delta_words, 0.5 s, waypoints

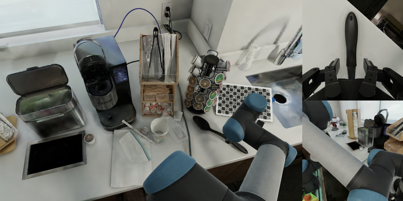R 378 858 414, 0 100 0, -61 0 -80, 48. Camera 912, 0 80 59, 100 1 0

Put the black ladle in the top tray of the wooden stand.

R down 20 tipaway 0 close 4
